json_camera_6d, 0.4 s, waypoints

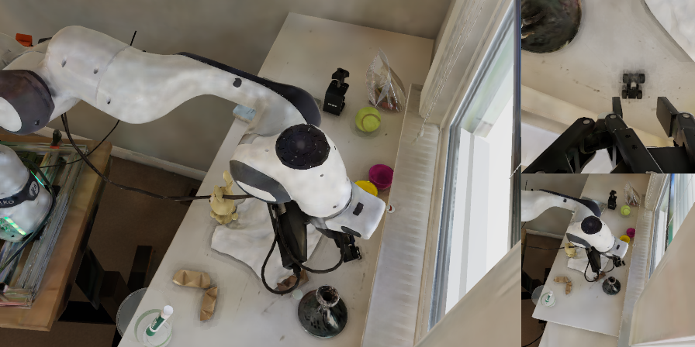R 168 136 839, 33 50 80, -21 -79 58, 39. Camera 822, 0 -60 -80
{"arm": {"position": [0.168, 0.136, 0.839], "rotation": [-0.921, 0.358, 0.155, -0.207, -0.787, 0.581], "gripper": 0.039}}

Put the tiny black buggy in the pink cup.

{"arm": {"position": [0.182, 0.160, 0.881], "rotation": [-0.919, 0.364, 0.154, -0.212, -0.784, 0.583], "gripper": 0.040}}
